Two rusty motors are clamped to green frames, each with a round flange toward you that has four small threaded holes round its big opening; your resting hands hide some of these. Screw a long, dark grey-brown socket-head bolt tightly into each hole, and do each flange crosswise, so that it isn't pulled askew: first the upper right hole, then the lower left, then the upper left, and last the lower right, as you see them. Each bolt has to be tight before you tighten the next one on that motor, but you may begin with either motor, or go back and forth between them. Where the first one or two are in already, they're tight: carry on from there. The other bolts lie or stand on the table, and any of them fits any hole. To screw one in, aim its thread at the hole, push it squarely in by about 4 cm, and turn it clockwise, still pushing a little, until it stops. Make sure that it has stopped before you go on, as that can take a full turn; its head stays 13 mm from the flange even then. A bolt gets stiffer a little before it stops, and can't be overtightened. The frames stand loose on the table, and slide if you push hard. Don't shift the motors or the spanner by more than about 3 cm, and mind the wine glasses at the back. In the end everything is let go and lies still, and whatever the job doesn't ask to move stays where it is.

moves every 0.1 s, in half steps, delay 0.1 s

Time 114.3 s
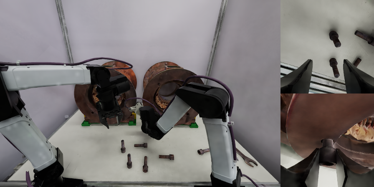C522 R525598405521512597560420496021 L467585361494591540590488542043

R485510495500492649490
R483502498505492653490
R483496498505492653490
R481490497505494653490
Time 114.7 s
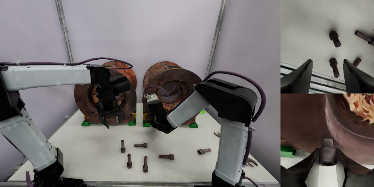C522 R525598405510520598597475496021 L467585361494591540590488542043

R484484497507492654490
R486480498509494654490
R500500500500500500490
R500500500500500500490
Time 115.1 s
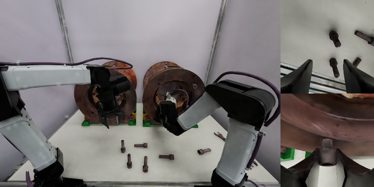C522 R525598405496520598592539496021 L467585361494591540590488542043

R504500501500502482490
R506500500
R498492499503498524490
R493484499506496551490
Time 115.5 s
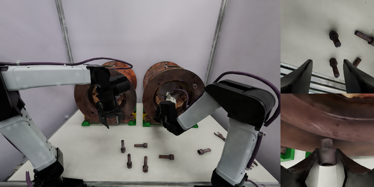C522 R525598405497521598593535495021 L467585361494591540590488542043

R494480498509496584490
R494474498511494610490
R500500500500500500490
R500500500500500500490
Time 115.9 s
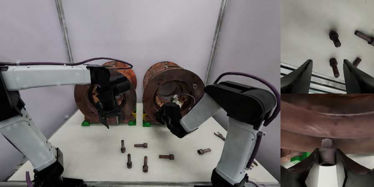C522 R526597405490518598579561496021 L467585361494591540590488542043

R503500500499502483490
R507500501
hold
R503500500501500517490 L506510502509506505500
R504500501501500538490 L511520502518510510500
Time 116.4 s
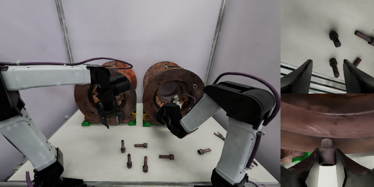C522 R526597405491518598580560496021 L467585360494591540590488542043

R503500500501500538490 L524544503541520520500
R503500500503500530490 L533558510563526528500
R503500500503502518540 L541568520580530530500
R504500498502502513540 L546564532591530529500
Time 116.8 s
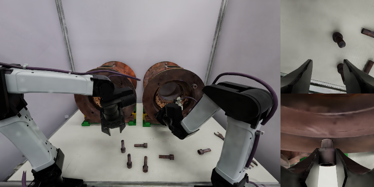C522 R526597405489517598572569496022 L471594356491584554597494525043

R505500485502502510540 L543544542582522518500
R502500470502500504517 L539520544570514511500
R511494454502496491513 L530492542551504499500
R522480447504494483508 L518480534536500495500
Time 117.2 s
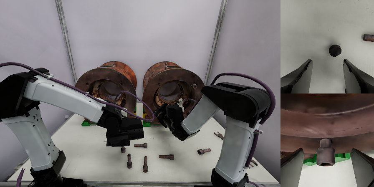C522 R527598404489517598568573495070 L475605357492562578600503508043

R529446446514484456500 L509480523522498496500
R532434448519476432500 L501484517515498498500
R528438431522470405500 L498486514513498501500
R522454413522466386500 L497488513511498499500
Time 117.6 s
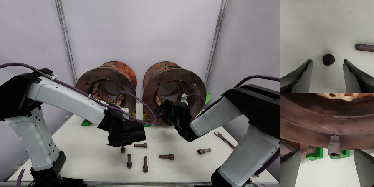C522 R529586398485509598577563506074 L477604359493555583600500508043

R511472390522466374500 L496490510510498501500
R498484377523466367500 L498494506506498500500
R488494368526466364500 L499496504
R494502370529472360500
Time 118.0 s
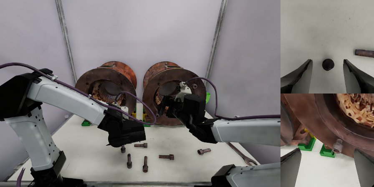C522 R529570382471498596594518529074 L477603361493552585600500509043

R503506378533480362500
R508504385537486366500
R517504414535494387500
R524496442532502408500
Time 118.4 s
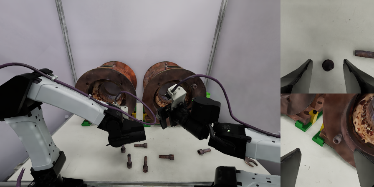C522 R523565360452499588582463544074 L477602361493551586600500509043

R532502478521512436500
R532506496514514456500
R527502502508512473500
R520500501504508483500
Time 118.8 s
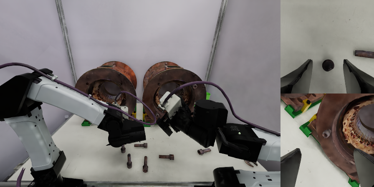C522 R525566355452503588568438539074 L477602361493551586600500509043

R513498501503506487500
R511496499502504491500
R507496498502502494500
R504498498
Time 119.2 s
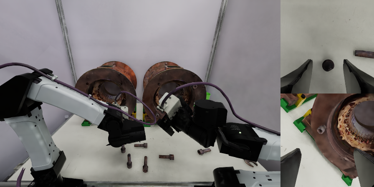C522 R527566355455504589566434536074 L477602361493551586600500509043

hold
hold
hold
hold
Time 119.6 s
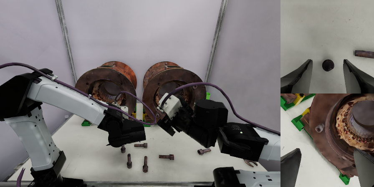C522 R527566355456505589565432536074 L477602361493551586600500509043

hold
L499512502
L497520503503500500500
L496534502
L494546500
L494548500500500500500
L497544500
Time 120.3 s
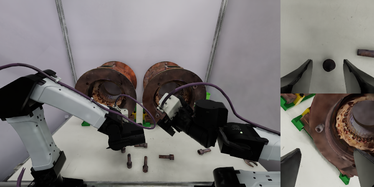C522 R527566355456505589565432536074 L477607361492551586600500509043

L497534500
L498530499
L500516500
L503504500
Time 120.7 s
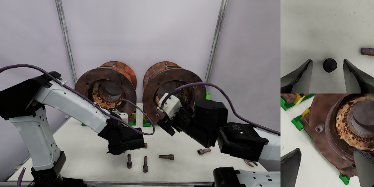C522 R527566355456505589565432536074 L476611361493551586600499509043

hold
hold
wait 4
L500502500500500503460
L500502500500500503460
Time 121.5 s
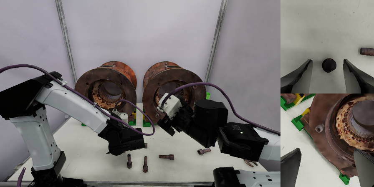C522 R527566355456505589565432536074 L477611361493551586600499509037

L500500500499500502470
L497498500499500502486
L497498500500500503486
L498498499500502503486
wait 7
L497486500
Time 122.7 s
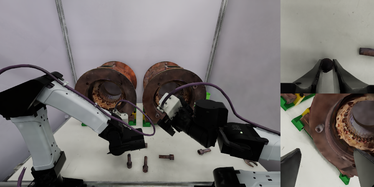C522 R527566355456504589565432535074 L477611361493551586600499509014

L499472502
L500440500
L506410502500498494490
L512392505489494485490
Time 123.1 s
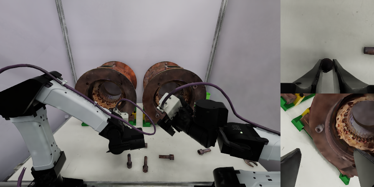C522 R527565355455504589565433535074 L476609360491552585600503509014

L509392505477490480490
L505416507453484472490
L503438505432480465490
L509454502417480452490
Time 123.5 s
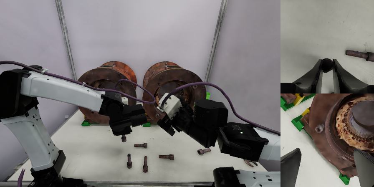C522 R527565355455504589565433535074 L479592363492562578599493515014

L521460494409484440490
L536456486408490426490
L550444482412496413490
R486496498507494492500 L564430484422502401490
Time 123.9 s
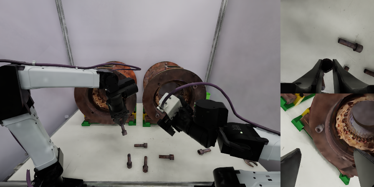C522 R527565355455504589565433535074 L477587367501589546591481537014

R472492499513490485500 L573414486431506390490
R435486496529476467500 L583396493444510382490
R402486494542464449500 L594376502456512377490
R375490492551456438500 L591380505474514390490
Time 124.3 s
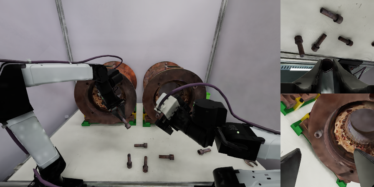C522 R523563355451501587559427534074 L479580369535592514575463555014

R363492490556452435500 L582388503485516405490
R384490490552460447500 L564414497494516431490
R409482489544466461500 L548434494496512449490
R447472488531476479500 L534450495500510463490
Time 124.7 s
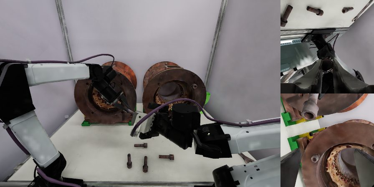C522 R504567355435505576525407527074 L486571370564577505561446557014

R471464491521484494500 L528458498501506469490
R485474493514490499500 L524462500501504474490
R491486495510494498500 L524464500501504474490
R493494496505496497500 L521466500501504477490
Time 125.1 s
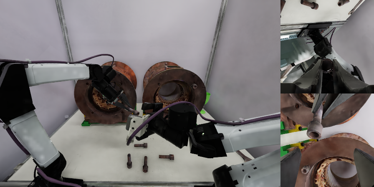C522 R500564354431500572520404520074 L488569369568573503559443557014

R493498496505496497500 L517470499504504480490
R494500498503496497500 L513476501503504484490
R495500496 L508484499504504490490
R497504497 L506492500
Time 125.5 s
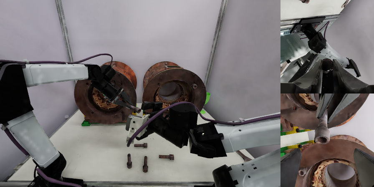C522 R499563353429499571519403518074 L489565369574568503555438556014

R500504500
hold
hold
L499504502
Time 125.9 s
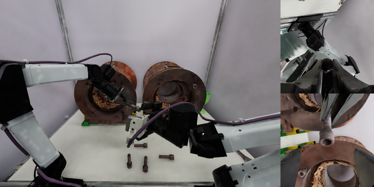C522 R499563353429499570518403518074 L490564369575566503554436555014

hold
R502504501 L500504500
R502504501
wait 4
L499504502
L499504502
L499504502
hold
hold
R491486508502498504500
R480468514505496510500
R466466526506496511500
R460462537507498514500
R466466536505500512500
R471470530506500511500
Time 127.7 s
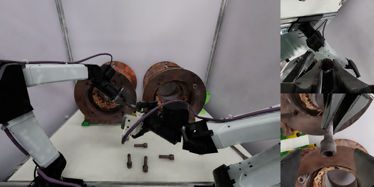C522 R494564357429501570517403518074 L490565370575566503554437556014

R487482515503500508500
R499496507502500504500
R503496503
R504494501
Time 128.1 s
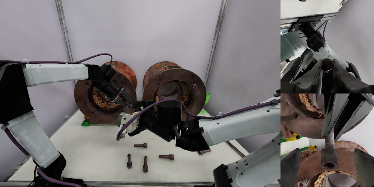C522 R492564360429501570517403518074 L490565370575566503554437556014

R504494501
R504494501
R504494501502502504460
R504494501502502504460
R504494501502502504460
R504496501502500501464
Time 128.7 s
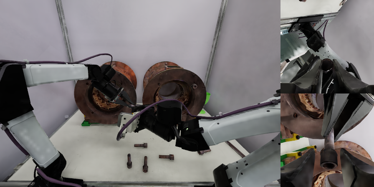C522 R492564360429501570517403518034 L490565370575566503554437556014

R504498501502502501469
R504500501502502501480
R504500501502502501480
R504498501500500500480
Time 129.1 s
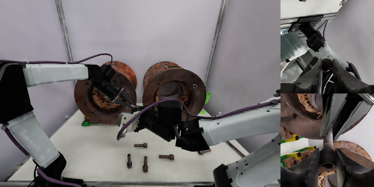C522 R492564360429500570518403518021 L490565370575566503554437556014

hold
hold
R503498503
R503500503
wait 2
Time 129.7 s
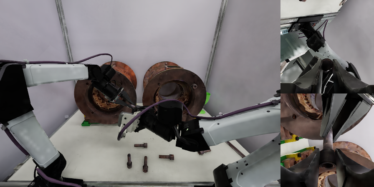C522 R492564360428500570518403518021 L490565370575566503554437556014

hold
L500498500500500500536
L498500499500500500536
L500500500500500500533
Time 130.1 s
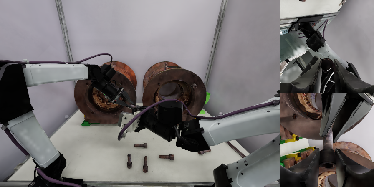C522 R492564360428501570517403518021 L490565370575566503554437556031

R498492499
R497488497503500505490
R497486497503500505490
R498486499503500505490
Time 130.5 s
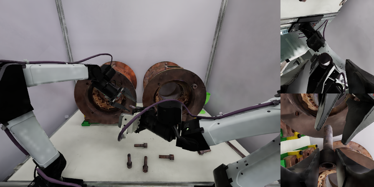C522 R493565360429502570515403519021 L490565370575566503554437556049

R500486500503500505490 L493494502
R498488499503500505490 L486490504
R501490496 L469484505
R505494494 L454480505
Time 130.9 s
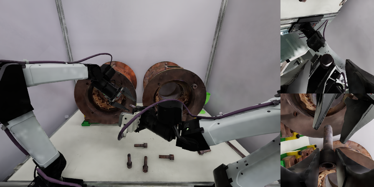C522 R493564360429501571517403518021 L489564370575566503554437555049

R512498486 L443504483498500506500
R517500480 L442528457498502509500
R531492492501504496490 L443566419498504517500
R543488508501508490490 L440598395497502524500
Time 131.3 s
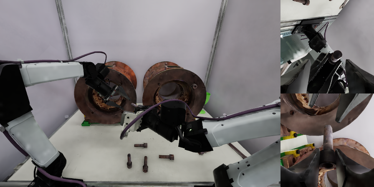C522 R495562359430498571520404517021 L482564370574567505554437555049

R566482549505526473490 L437616390500498537500
R585476585507542458490 L437622395505496549500
R593470613511566441490 L441604412509492569494
R589460617517580432490 L440592429509486587494
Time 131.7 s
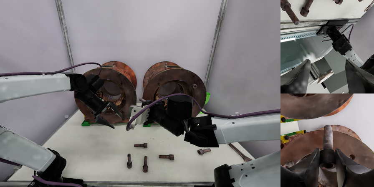C522 R506558367441499580516402511021 L474578352564577504564444552049

R573470605517588422490 L443558461510480601495
R566486595516594418490 L444532488513474610500
R558490577513580430490 L450500518516472594500
R553478564513568445490 L449494528517472578500
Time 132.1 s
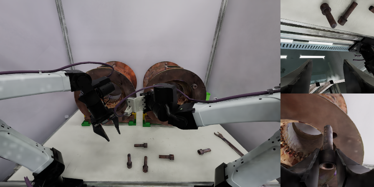C522 R515555383478505597486401502021 L473584342529595507583471548044

R541468544512544468490 L440504520511474557500
R525462529509526484490 L443504511508480539500
R511472515505512491490 L455508503506486527500
R501482511501506493490 L466508502504490520500
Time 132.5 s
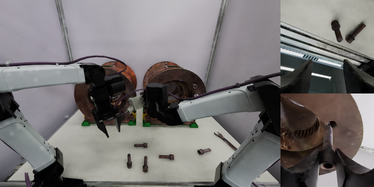C522 R522553390501501600471404501021 L470584345507599513584487553044

R495492509499504492490 L473506503504492517500
R495496509498502493490 L476506503504494514500
R494498510498502493490 L479504503504496511500
R492500509498500493490 L487502502503496508500
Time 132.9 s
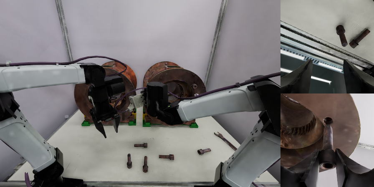C522 R522551390502500600471404500021 L468584345502599514583491556044

R493500508497500495490 L493502502
R496502505497500495490
hold
R499504502
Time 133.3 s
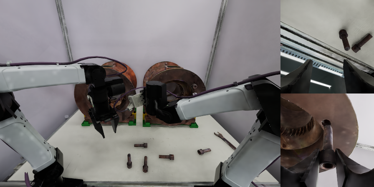C522 R521550391503500600470405500021 L466584345498599515582493557044

R499508502
R499506502
R500504500
hold
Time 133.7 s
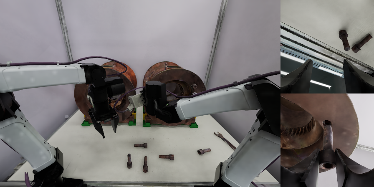C522 R521551391503501600468405502021 L466585345498599515582493557044

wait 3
R502498504
R503500508
R504500511
R502498513
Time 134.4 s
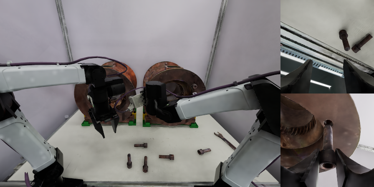C522 R522551392504501600467405502021 L466585345498599515582493557044

R496498510
R492498509
R492498506
R492498506
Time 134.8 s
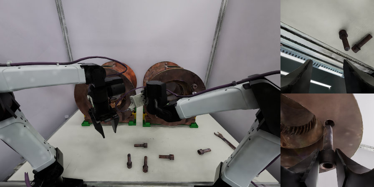C522 R523552393505501600467406503021 L466584345498599515582493557044

R493498505
R495496503
R495496503
R495496503
R496496502
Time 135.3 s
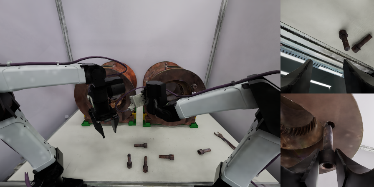C522 R523552394504502600467406503021 L466584345498599515582493557044

R496498502
R499498502
hold
R499496502501500498490
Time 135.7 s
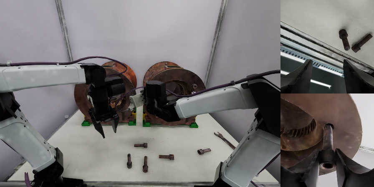C522 R522552394503502600467406503021 L466584345498599515582493557044

R500496503
R499496504
R499498504
hold
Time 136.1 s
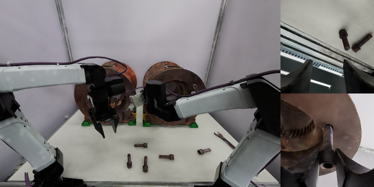C522 R522551394503501600467406502021 L466584345498599515582493557044

hold
R502498501
hold
R500498503
R500500503
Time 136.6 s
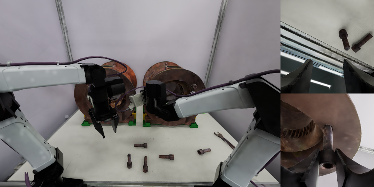C522 R522551395503501600467406502021 L466584345498599515582493557044

R499500507
R499502510
R501500514
R500500516
